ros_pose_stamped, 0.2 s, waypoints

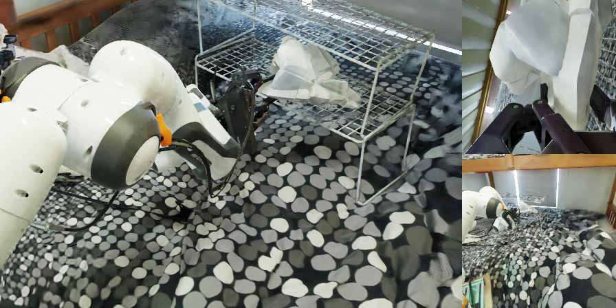R 772 -474 267, 63 -77 12, -9 -22 -97, 49. Camera -371 -356 898, 81 -2 -58, -2 -100 0
pose: {position: {x: 0.7717, y: -0.4738, z: 0.2674}, orientation: {x: -0.288, y: 0.599, z: -0.726, w: 0.178}}
gripper: {position: 0.0492}

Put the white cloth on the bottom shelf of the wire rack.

pose: {position: {x: 0.8107, y: -0.5054, z: 0.2489}, orientation: {x: -0.297, y: 0.602, z: -0.722, w: 0.169}}
gripper: {position: 0.0117}
